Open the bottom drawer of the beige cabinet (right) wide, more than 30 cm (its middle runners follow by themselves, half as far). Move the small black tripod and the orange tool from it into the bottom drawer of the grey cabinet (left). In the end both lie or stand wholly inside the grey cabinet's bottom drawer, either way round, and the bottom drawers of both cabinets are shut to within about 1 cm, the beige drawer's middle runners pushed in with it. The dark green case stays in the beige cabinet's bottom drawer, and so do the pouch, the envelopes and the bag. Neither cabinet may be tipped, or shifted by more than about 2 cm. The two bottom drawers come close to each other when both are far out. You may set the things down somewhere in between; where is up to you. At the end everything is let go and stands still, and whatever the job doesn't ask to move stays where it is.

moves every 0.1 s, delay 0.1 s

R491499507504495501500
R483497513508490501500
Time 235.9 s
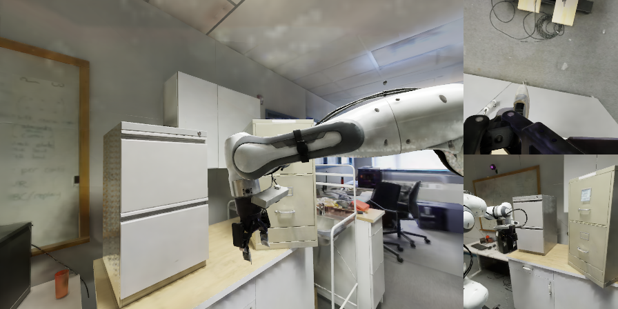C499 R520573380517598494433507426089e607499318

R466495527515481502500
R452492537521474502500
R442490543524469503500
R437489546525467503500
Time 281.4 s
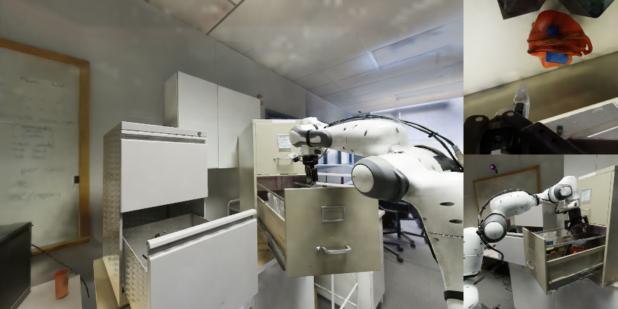C499 R604546486508599513518486597089e606512362

R500513516498502500500
R500504512
R500500509
R501500507
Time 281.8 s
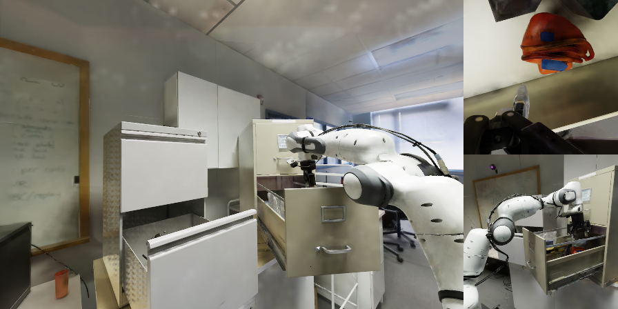C499 R604549489508599511519488597089e605516368

R501502507
R502504507
R502505506
R501504505
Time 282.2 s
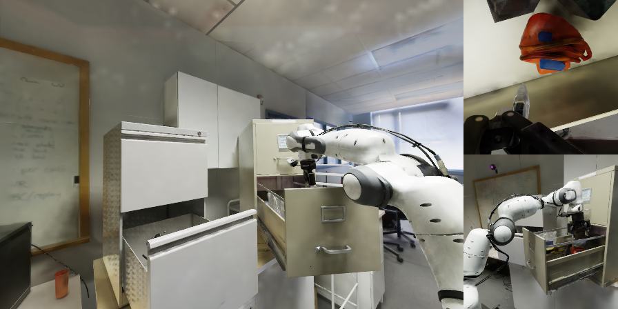C499 R605549489508599511519488597089e605517369

R500502503
R499500502
hold
hold
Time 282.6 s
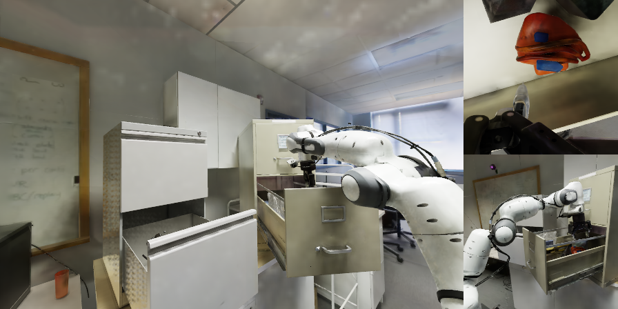C499 R605550490508599511520487597089e605517370

hold
hold
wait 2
R502511499497500500495
R504521498494499500495
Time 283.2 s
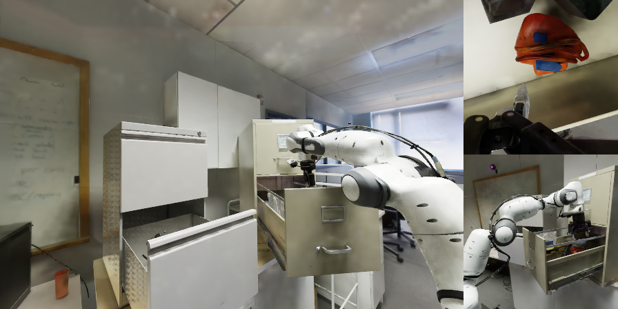C499 R605550490508599511520487597088e605518370

R507535498491498499500
R510545499490497499500
R509540499491497499500
R508538498493496500500
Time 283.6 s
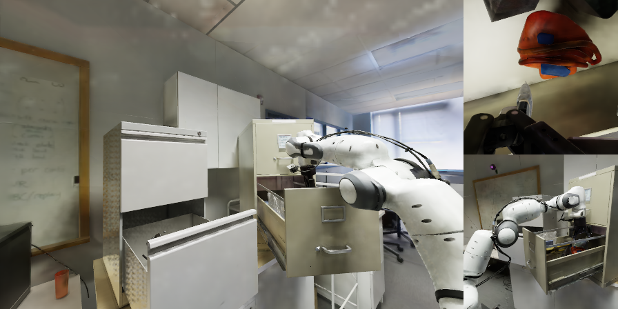C499 R606561490509600503521495598084e605520373

R507536496494496500500
R506533495496496500500
R505531497499497501500
R505530498500497501500
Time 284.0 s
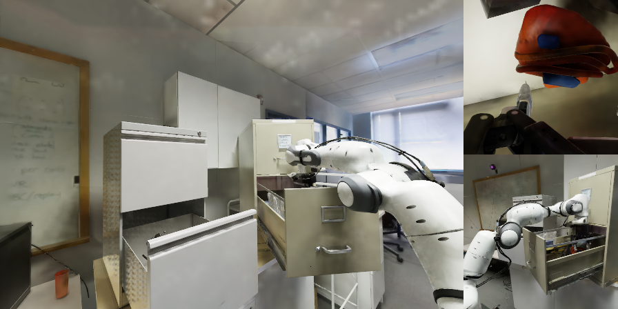C499 R608571490509600498520500598084e605522375

R505528496501497501500
R504520494501497501500
R503516492501497501500
R502513492501497501500
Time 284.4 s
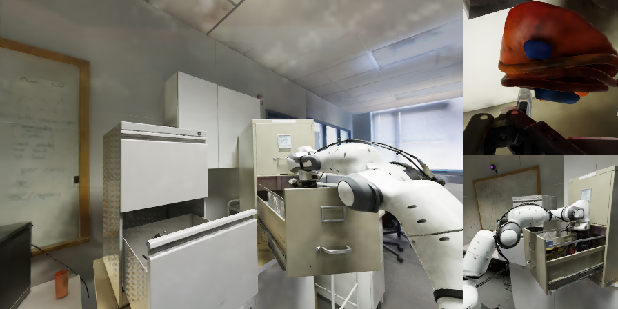C499 R609578491509600498520501598084e605521374

R501512492501497500500
R501511493501497500500
R500509493501496500500
R500508493501496500500
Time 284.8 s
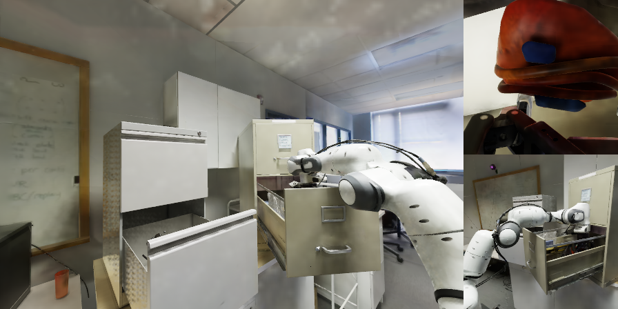C499 R609582491508600497520501598084e606521373

R501508493501497500500
R501509493501497500500
R501507494501497500500
R501505494501497500500
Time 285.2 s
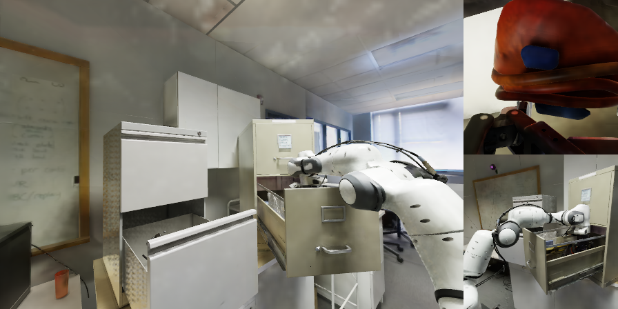C499 R610584491508600497520501598084e606520373

R500502494501497500500
R500501494502497500500
R500500495502497500500
R500500494501497500500
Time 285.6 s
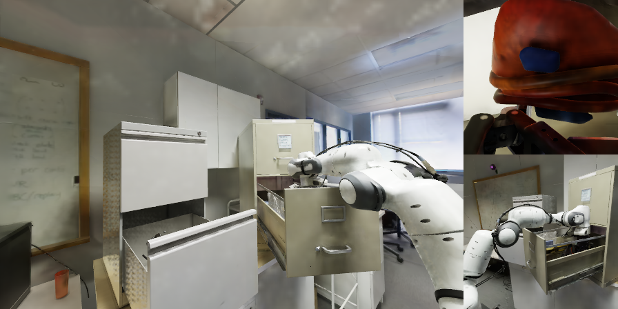C499 R610585491508600498520500598084e606520372

R500500493500497500500
R501503493
R502505496
R502505498
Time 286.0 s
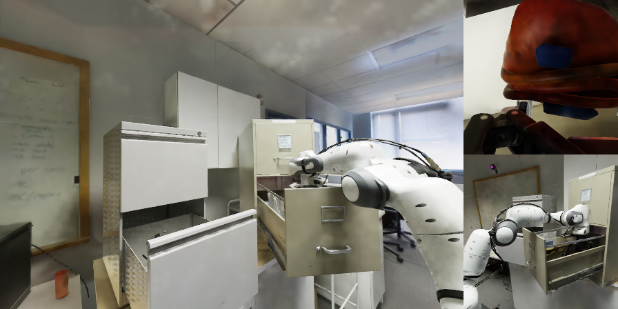C499 R609584489507600499518500598084e606518370

R502503500
R502501501
R502499502
R501499502
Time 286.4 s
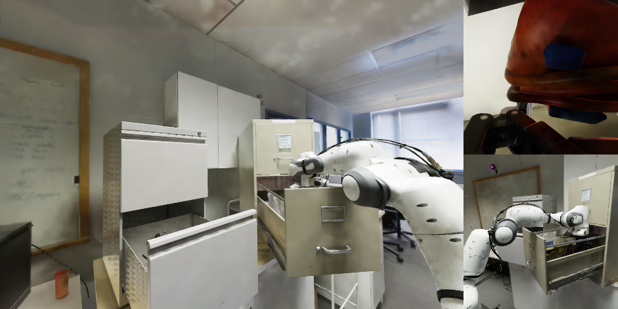C499 R610585489508600498518501598084e606517370

R501499502
R501499502
R500499502
R500499502
R500499502
R500499502
R500499502
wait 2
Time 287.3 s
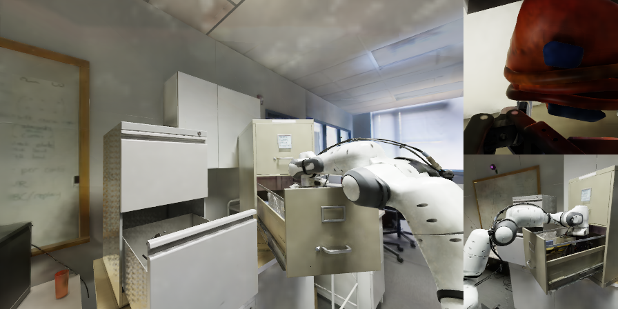C499 R610585489508600498517500598084e606517370

hold
hold
hold
R500501501500500500460
R500501501500500500460
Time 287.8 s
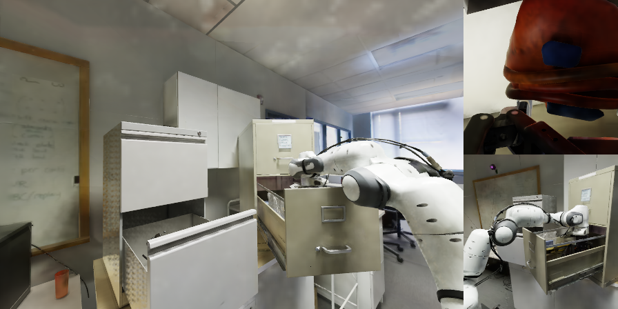C499 R610585489508600499517500598082e606518370

R500501501500500500460
R500501501500500500460
R500501500500500500460
R500501500500500500460
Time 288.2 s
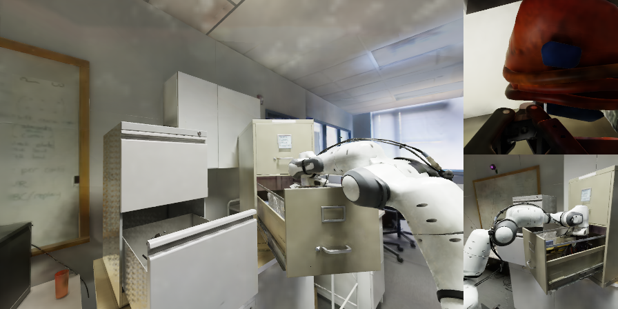C499 R610585489508600499517500598060e606518370

R500501500500500500460
R500501500500500500460
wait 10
R500495500
R499490500500499500490
R497475499500497500490
R495460498500496500490
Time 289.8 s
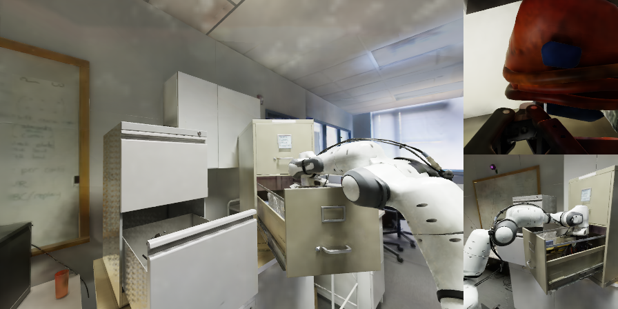C499 R610585489508600499517500599060e606518370

R493441495501494500490
R492424493502492500490
R491412489505491500490
R493429490505493500490
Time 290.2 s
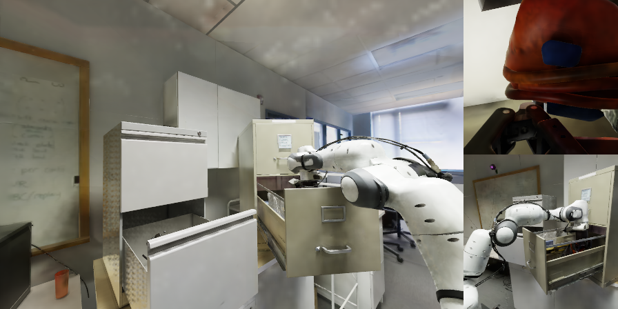C499 R608572489509600500512499599060e605518370

R493428486507493500490
R493425480510492501490
R493416475513491501490
R494430476511493501490
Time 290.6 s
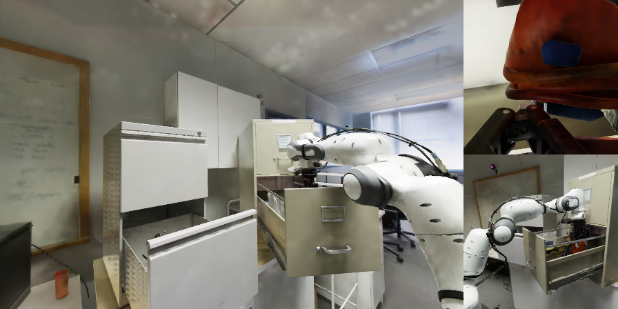C499 R607555488510599509506490599060e606515366

R493428474512492501490
R493429473514491501490
R493424473516490501490
R492419471518490502490
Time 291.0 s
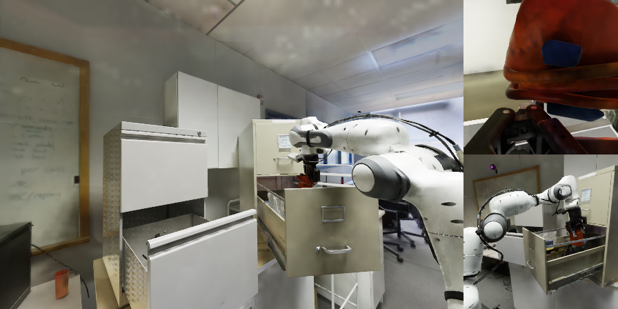C499 R605537484509597521499479598060e607509357

R492423471517490502490
R493431472516491502490
R495448477513493501490
R496462483510494501490
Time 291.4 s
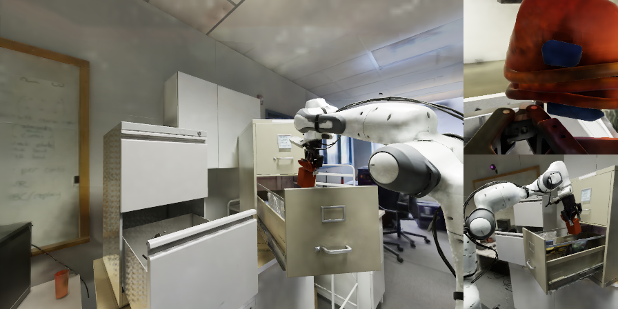C499 R604518478506593535493465594060e609504348

R497476488507496501490
R497484492505497501490
R498487494504498500490
R498486494504498500490
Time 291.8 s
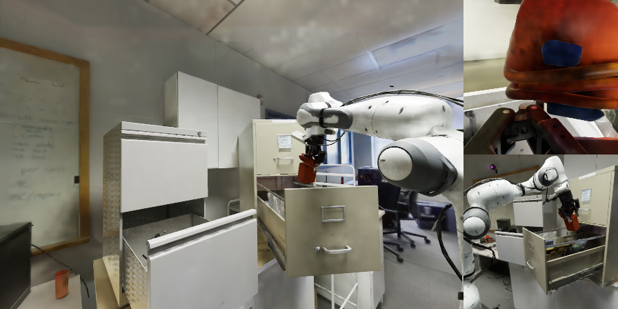C499 R604515477506593537491463593060e610503344

R498485494504498500490
R497483494504498501490
R498485493504498501490
R499489494503498501490
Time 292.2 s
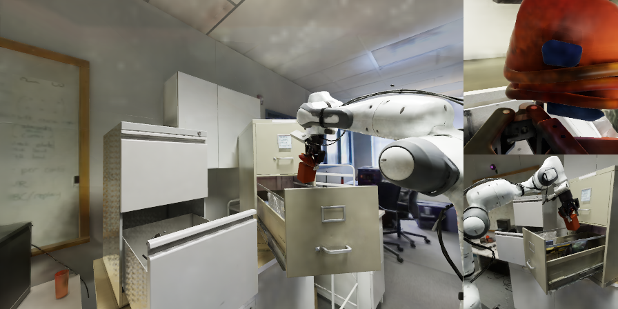C499 R603513477505592540490461592060e610502342

R500495496
hold
R499504501
R499504503
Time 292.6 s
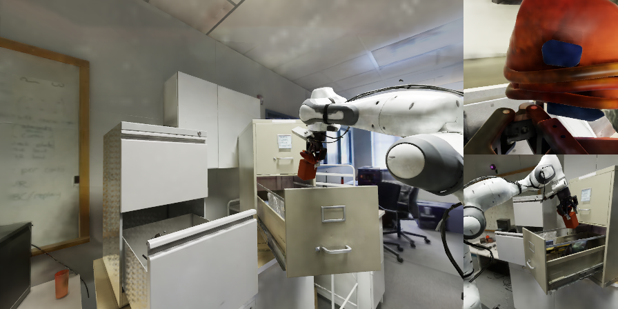C499 R603511475504591541489459591060e611502340

R499502503
R500500502
R500498502
R500498502
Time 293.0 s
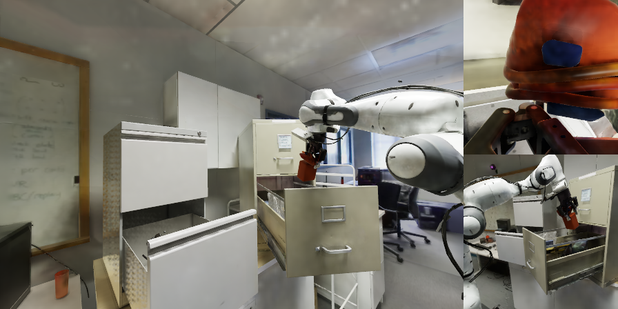C499 R603512475504591541489460591060e611502340

R494498500500499500490
R489498498500498500490
R475499494500494499490
R463499490500490498490
R465499489500490498490
R463500486500489498490
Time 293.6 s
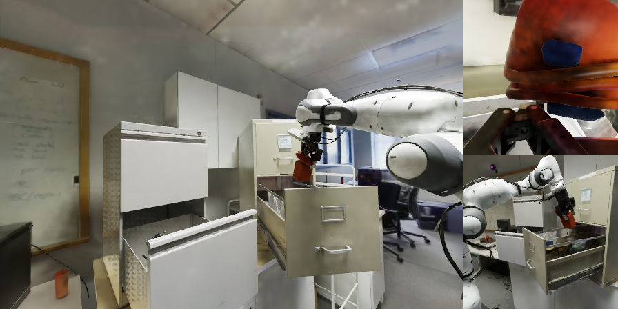C499 R593512474502591541482460590060e610502339

R463501484500489498490
R461502483501488498490
R470502485501490498490
R469502485501490498490
